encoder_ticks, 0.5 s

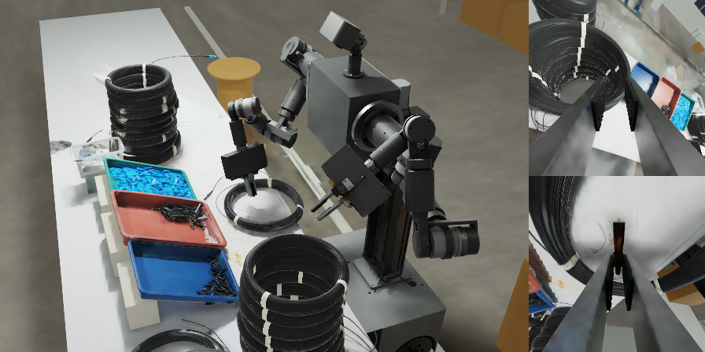R joints 132 -109 55 88 35 -118 -49, 312 -89 77, -9 36 -93, -95 -32 -3, 8. L joints -18 16 108 113 -101 -129 109, 335 491 419, 77 -3 -64, 32 -84 43, 18. Camera 830 1476 1274, -28 -78 -56, -94 34 0
3547,805,2670,3049,2443,710,1489,8,1842,2232,3282,3338,901,578,3291,18

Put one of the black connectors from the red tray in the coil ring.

3497,813,2673,3123,2454,648,1455,1,1842,2232,3282,3338,901,578,3291,17
